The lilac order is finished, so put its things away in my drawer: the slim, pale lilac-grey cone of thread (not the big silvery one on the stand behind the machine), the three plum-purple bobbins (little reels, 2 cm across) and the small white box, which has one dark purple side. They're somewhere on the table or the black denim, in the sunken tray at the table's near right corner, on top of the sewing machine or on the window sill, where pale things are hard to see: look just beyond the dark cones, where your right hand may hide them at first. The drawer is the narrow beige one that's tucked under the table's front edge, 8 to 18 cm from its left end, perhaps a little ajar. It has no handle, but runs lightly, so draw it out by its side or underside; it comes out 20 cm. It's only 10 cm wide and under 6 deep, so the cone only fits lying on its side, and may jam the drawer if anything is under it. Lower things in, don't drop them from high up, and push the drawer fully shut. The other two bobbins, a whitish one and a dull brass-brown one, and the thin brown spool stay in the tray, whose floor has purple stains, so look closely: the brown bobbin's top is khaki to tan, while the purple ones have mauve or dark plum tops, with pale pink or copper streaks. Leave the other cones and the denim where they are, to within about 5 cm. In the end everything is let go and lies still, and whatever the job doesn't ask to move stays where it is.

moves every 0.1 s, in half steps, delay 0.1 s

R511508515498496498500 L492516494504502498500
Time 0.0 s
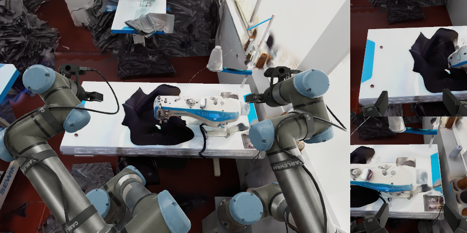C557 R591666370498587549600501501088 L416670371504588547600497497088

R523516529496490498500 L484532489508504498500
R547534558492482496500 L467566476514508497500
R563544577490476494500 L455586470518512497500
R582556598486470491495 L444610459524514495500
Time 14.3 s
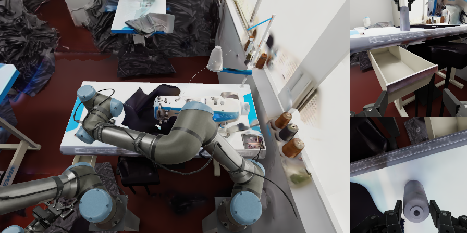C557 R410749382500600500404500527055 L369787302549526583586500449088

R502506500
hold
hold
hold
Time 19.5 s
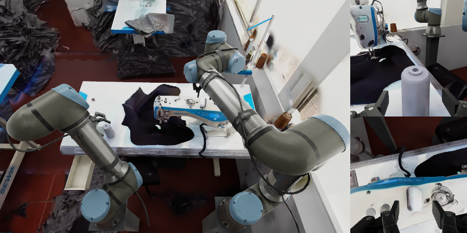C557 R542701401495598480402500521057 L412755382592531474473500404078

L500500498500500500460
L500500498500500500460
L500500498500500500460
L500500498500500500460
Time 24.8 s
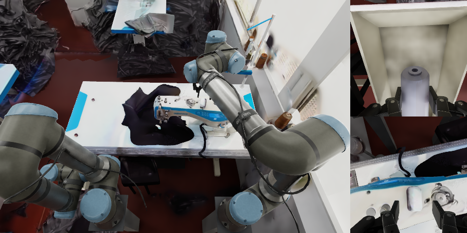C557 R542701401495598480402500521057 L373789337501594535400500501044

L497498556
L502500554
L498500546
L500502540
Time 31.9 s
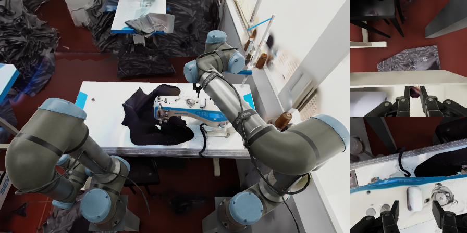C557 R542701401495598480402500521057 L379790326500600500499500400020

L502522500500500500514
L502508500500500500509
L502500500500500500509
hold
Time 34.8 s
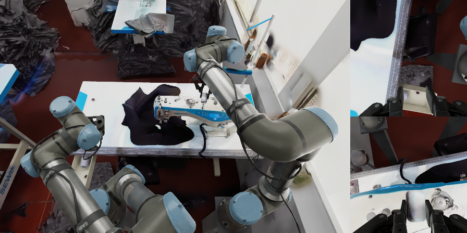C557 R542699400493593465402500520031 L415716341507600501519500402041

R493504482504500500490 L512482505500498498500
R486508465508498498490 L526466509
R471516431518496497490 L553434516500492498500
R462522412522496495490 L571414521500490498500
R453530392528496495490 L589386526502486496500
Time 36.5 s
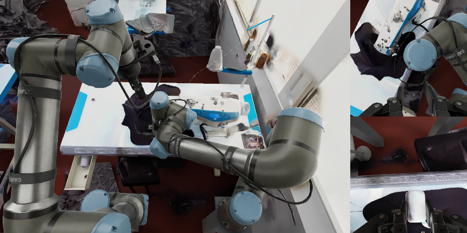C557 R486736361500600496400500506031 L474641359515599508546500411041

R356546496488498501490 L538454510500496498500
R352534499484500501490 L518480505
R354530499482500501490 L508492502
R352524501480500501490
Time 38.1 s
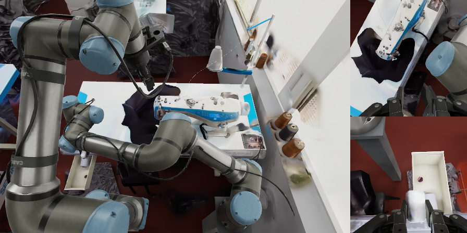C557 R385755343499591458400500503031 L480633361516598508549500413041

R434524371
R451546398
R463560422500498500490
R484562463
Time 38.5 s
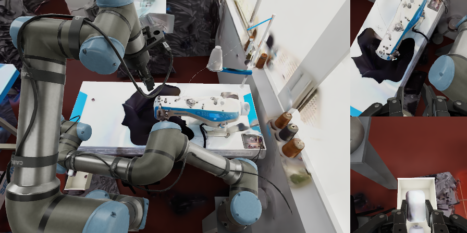C557 R374760322499590456400500502031 L480633361516598508549500413041

R493552482
R500530498
R500516500
R502504500
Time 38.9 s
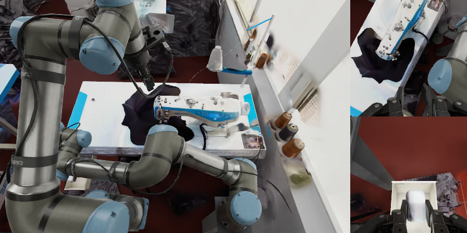C557 R372767318499590456400500501031 L480633361516598508549500413041

R500504500
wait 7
R500520500
R500540500
R500568500
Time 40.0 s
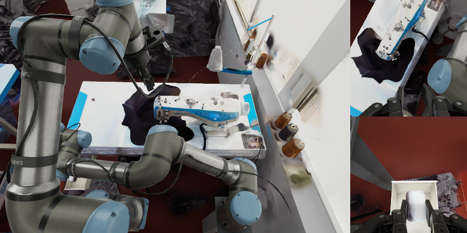C557 R372770318499590456400500501031 L480633361516598508549500413041

R500582500
R500576500
R502560500
R502544500
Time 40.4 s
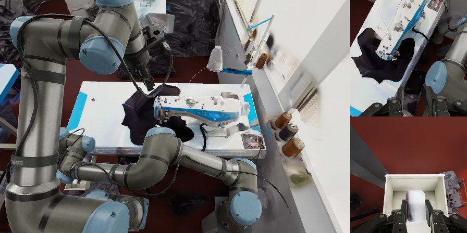C557 R372783318499590456400500501031 L480633361516598508549500413041

R502540500
R500524500500500500514
R500512500500500500509
R500502500500500500509
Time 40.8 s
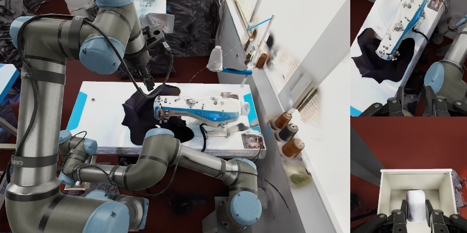C557 R372788318499590456400500501034 L480633361516598508549500413041

hold
hold
hold
R500480500
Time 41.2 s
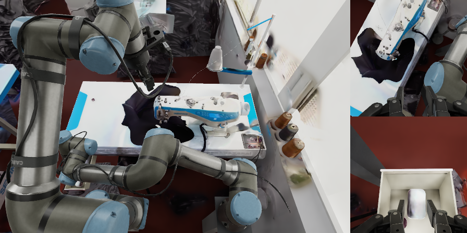C557 R372789318500590456400500501040 L480633361516598508549500413041

R500460500
R500414500
R500384500
R534372508
R567384513504500500500
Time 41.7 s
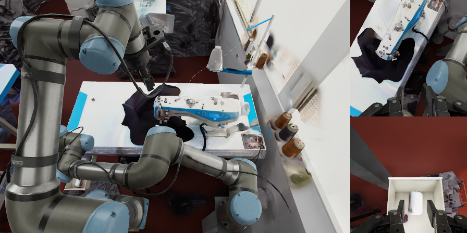C557 R373774318500590456400500501040 L480633361516598508549500413041

R615418521
R633444526508500500500
R649466529508500500500
R647466529510500500500
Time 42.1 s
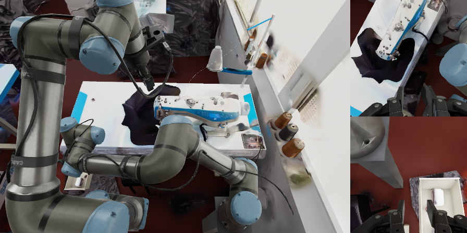C557 R393761322500591459400501501040 L480633361516598508549500413041

R647468529508500500500
R647468529508500500500
R647466529508500500500
R649468529508498500500
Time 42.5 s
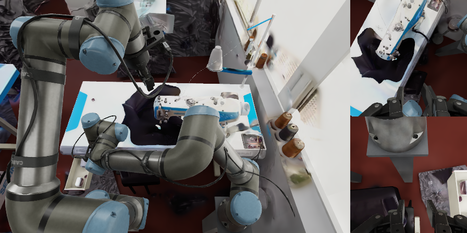C557 R420755327500593464400501501040 L480633361516598508549500413041

R649468529506498500500
R647468529506500500500
R647468527508500500500
R647468527508500500500
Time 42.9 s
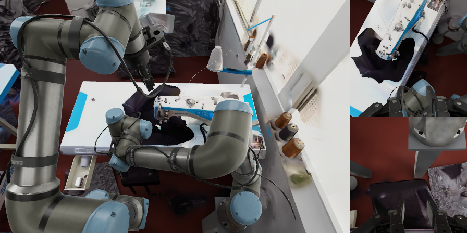C557 R447750332500595468400501501040 L480633361516598508549500413041

R649470527508500500500
R649470527508500500500
R651474523508500500500
R651476521508500500500
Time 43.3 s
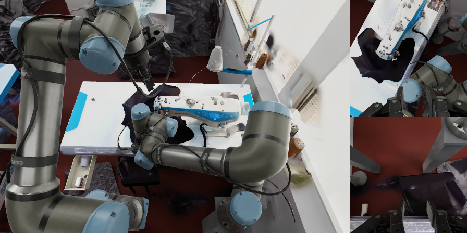C557 R474744337500596473400501501040 L480633361516598508549500413041

R651480519508500500500
R653480517508500500500
R653482515506500500500
R654484513506500500500
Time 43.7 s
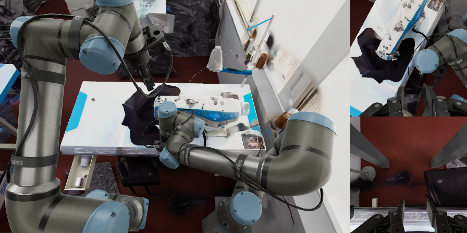C557 R505740340500597478400500501040 L480633361516598508549500413041

R654488511508500500500
R652490509508500500500
R654492505508500500500
R654494503506498500500
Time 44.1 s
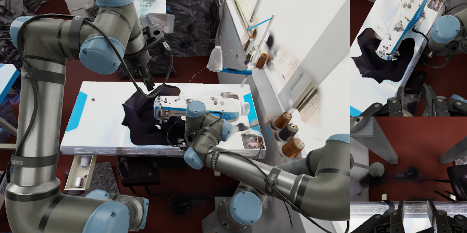C557 R529738342500598482400500501040 L480633361516598508549500413041

R654498501508500500500
R654500501506500498500
R654500499508500498500
R654500499506500498500
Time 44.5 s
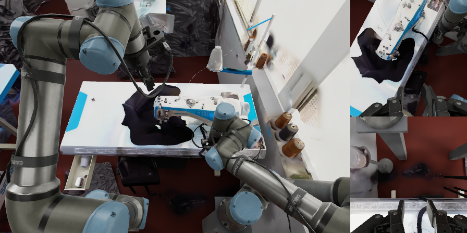C557 R557738342500599486400500501040 L480633361516598508549500413041

R654502503508500500500
R654506509508500500500
R651512525508498500500
R648516537508500500500
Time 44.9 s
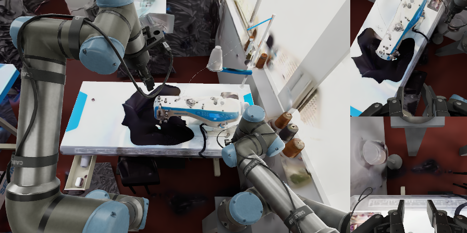C557 R584738344500600491400500501040 L480633361516598508549500413041

R633526564508500498500
R620534581510500498500
R598556592510500498500
R584572588508500500500
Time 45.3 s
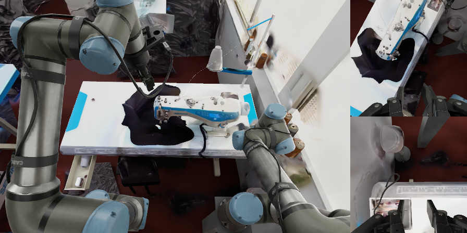C557 R608744356500600496400500501040 L480633361516598508549500413041

R553588562
R534592538504500500500
R512574511
R506556502
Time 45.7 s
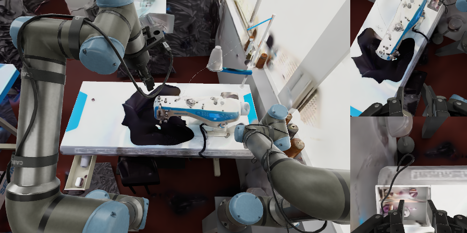C557 R618759366500600500400500501040 L480633361516598508549500413041

R500526500
R500512500
hold
hold
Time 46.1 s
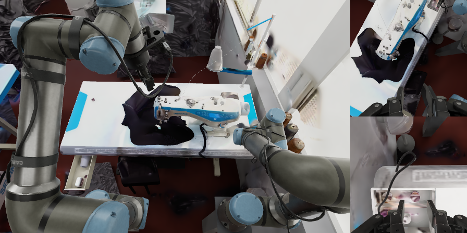C557 R618764367500600500400500501040 L480633361516598508549500413041

R500514500500498500493
R500528500500498500493
R500540500500500500494
R500540500
R500538500
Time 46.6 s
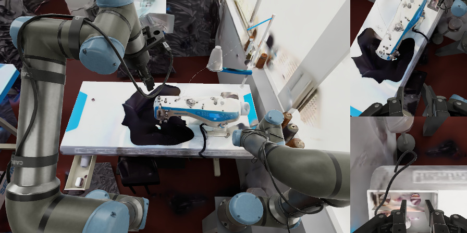C557 R618769367500600500400500501033 L480633361516598508549500413041

R500534498
R498520498498500500467
R498508498498500500467
R500500500500500500468
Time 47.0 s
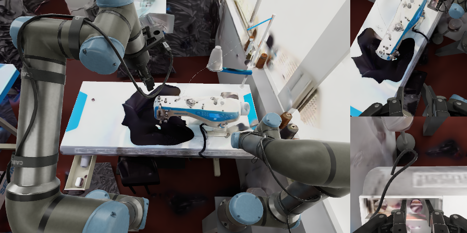C557 R618774367500600500400500501026 L480633361516598508549500413041

R502500500500500500481
R500500500500500500481
R500500500500500500481
hold
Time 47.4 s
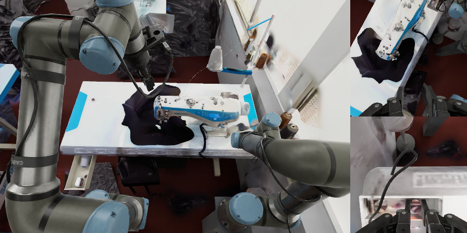C557 R618774367500600500400500501020 L480633361516598508549500413041

hold
hold
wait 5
R500490498
R500482500
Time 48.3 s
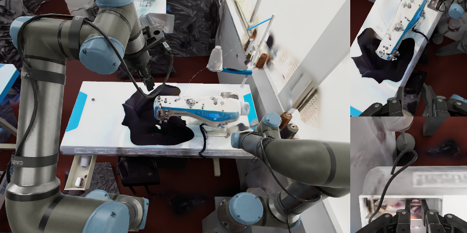C557 R618774367500600500400500501020 L480633361516598508549500413041

R500454500
R500434504
R500424502
R500434504
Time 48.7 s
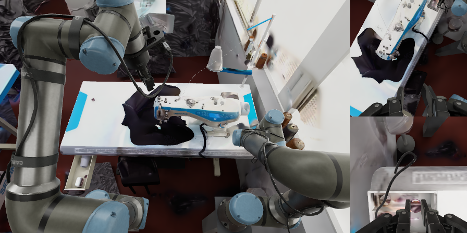C557 R618765366500600500400500501020 L480633361516598508549500413041

R500462502
R500484504
hold
hold
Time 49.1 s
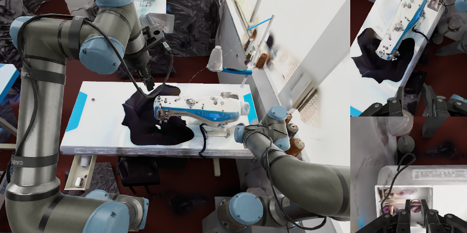C557 R618759367500600500400500501020 L480633361516598508549500413041

R486484499504500500490
R472470497506500500490
R440444491512500501490
R418428488514500501490
R388420489516500499490
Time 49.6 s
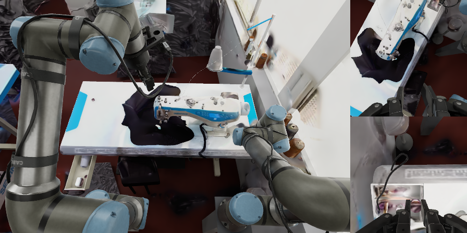C557 R611753366500600505400500501020 L480633361516598508549500413041

R374426490514500499490
R360444494510500500490
R356456496508500500490
R350472499
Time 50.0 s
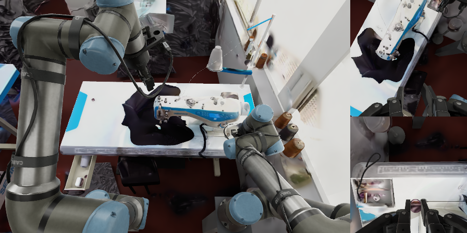C557 R588740364500599513400500501020 L480633361516598508549500413041

R348478501
R348486503
R348488503
R346494503
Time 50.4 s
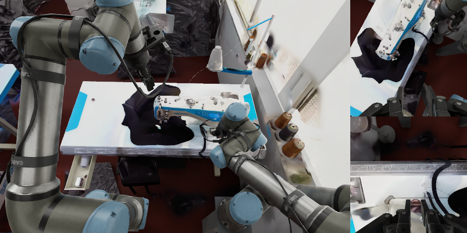C557 R561736364500599514400500501020 L480633361516598508549500413041

R346498505
R346506505
R346510507
R346516507
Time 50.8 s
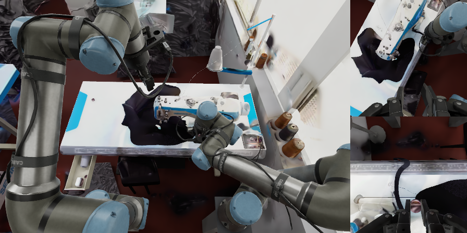C557 R533737365501599514400500501020 L480633361516598508549500413041

R348520507
R348524507
R350524507
R348524507498500500490
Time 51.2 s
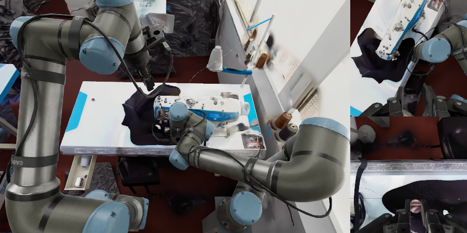C557 R502741366501599514400500501020 L480633361516598508549500413041

R348524507
R346524505494500502490
R348524503494500502490
R348522501490500500490
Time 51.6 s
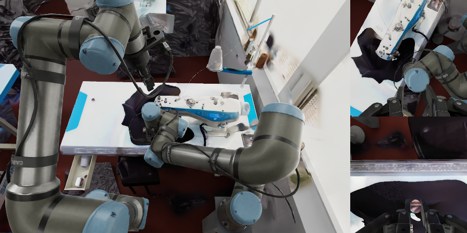C557 R478745368500599512400500501020 L480633361516598508549500413041

R348522499488500499490
R348520499486500499490
R348520497484500501490
R348520497484500499490
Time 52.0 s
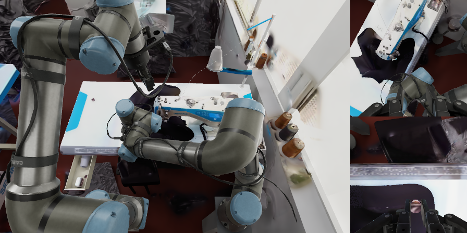C557 R450748368500600504400500501020 L480633361516598508549500413041

R348520497484500499490
R348520495484500499490
R346520495484500501490
R348522487482500501490
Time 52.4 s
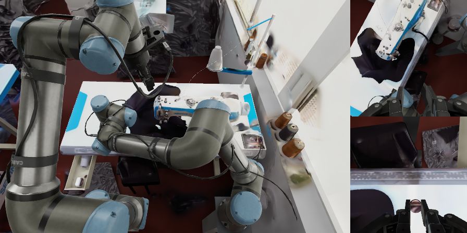C557 R423752367500600494400500501020 L480633361516598508549500413041

R349522481484500499490
R353520463484500499490
R356520449486500499490
R378520416486500501490
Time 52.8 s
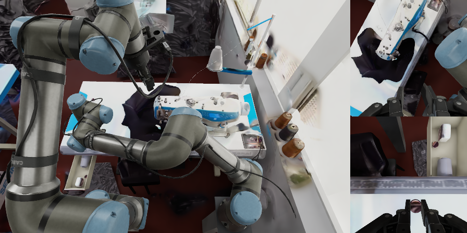C557 R395755363500599484400500501020 L480633361516598508549500413041

R395518395488500499490
R424522372492500500490
R438524367494500500490
R461546388
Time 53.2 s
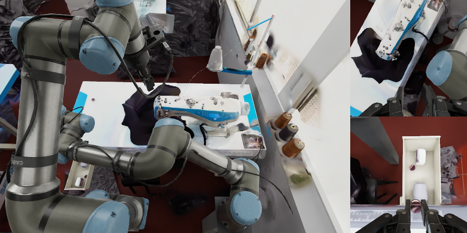C557 R377759344500597477400500501020 L480633361516598508549500413041

R470554417
R486562459
R495552480
R498530496
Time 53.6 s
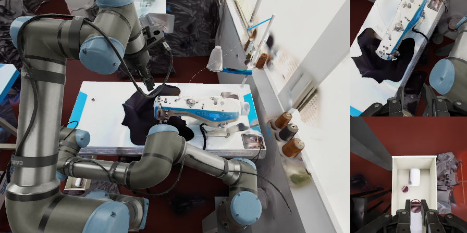C557 R372768331500597476400500501020 L480633361516598508549500413041

R500514498
hold
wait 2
R500522498
R500542498
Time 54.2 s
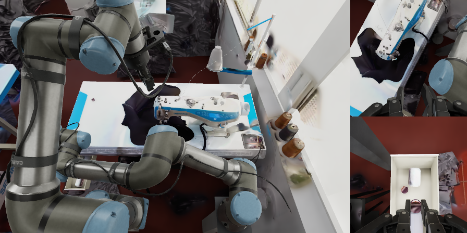C557 R372771331500597476400500501020 L480633361516598508549500413041

R500570498
R500582498
R500576498
R500560500
